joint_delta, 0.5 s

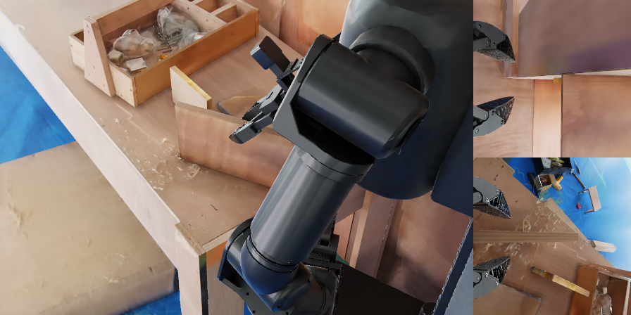R joints 19 -5 19 -141 -19 70 -26, 364 -91 141, 67 10 -73, 14 -99 -1, 61. L joints -19 21 -109 -62 124 -17 -54, 136 -120 10, 31 -95 -1, 0 -1 100, 55. Camera -168 754 1037, 38 -60 -70, -84 -54 0

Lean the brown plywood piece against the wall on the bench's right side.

R499499502503500499500459 L500500500500500500500501
